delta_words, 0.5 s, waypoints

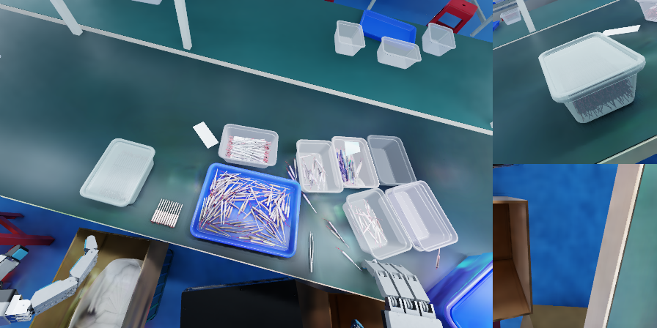R 395 620 -135, 15 99 -2, -65 8 -75, 122, tips -101 -40 148, -152 -185 137, -122 -202 135, -94 -220 132. L -413 525 8, -7 35 93, 100 -1 7, 106, tips -104 46 145, -135 172 142, -105 187 141, -75 199 139. Camera 631, 9 90 42, 100 -10 0

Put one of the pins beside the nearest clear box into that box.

R left 50 up 1 near 14 tipaway 0 open 4t500500500i501501500m501501500r500500500 L right 0 open 3t500500500i500500500m500499500r500499500
